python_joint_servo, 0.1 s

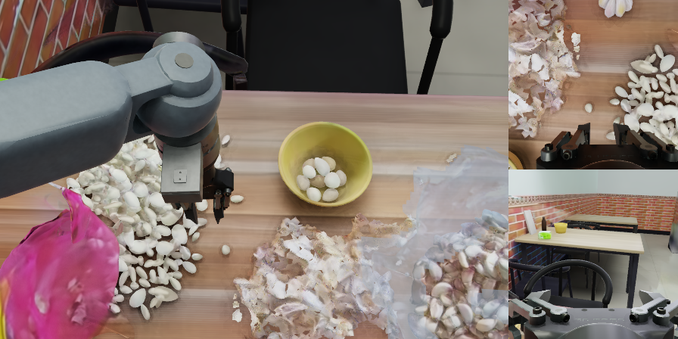R joints -95 62 71 135 39 -33 -25, 423 -323 310, 93 28 -24, 29 -96 2, 103. L joints -33 -47 77 -94 5 -31 71, 457 166 103, -6 -5 -100, -14 99 -4, 29. Camera 105 50 945, 46 6 -88, 13 -99 0
right.servo_j([-1.654, 1.080, 1.247, 2.353, 0.684, -0.581, -0.434])
right.gripper.move(0.103)
left.servo_j([-0.574, -0.817, 1.351, -1.635, 0.093, -0.535, 1.238])
left.gripper.move(0.029)

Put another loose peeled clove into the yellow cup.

left.servo_j([-0.581, -0.680, 1.384, -1.764, 0.164, -0.684, 1.236])
